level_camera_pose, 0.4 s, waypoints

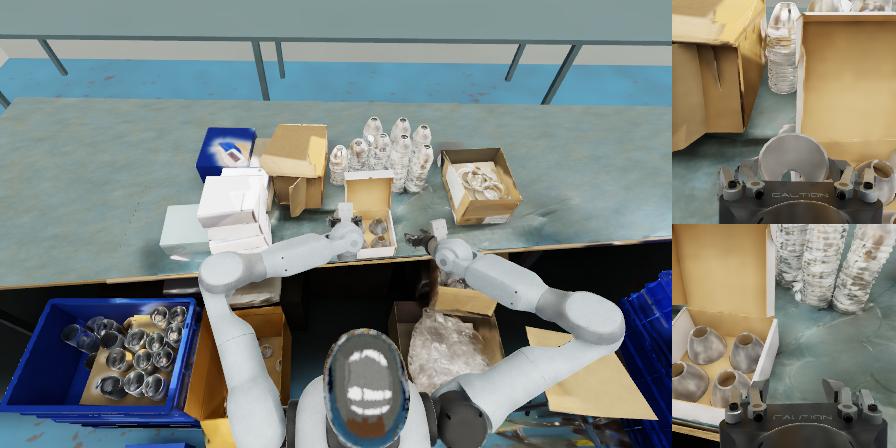R 263 1108 713, -18 68 71, 97 -1 26, 60. L 19 1092 771, -1 67 74, 100 0 2, 75. Camera 1227, -1 83 56, 100 1 0
R566777428482568571597499526060 L505773443499567574600500502075

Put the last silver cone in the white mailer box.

R589773417487567573598500518059 L522773443501567574600500499070
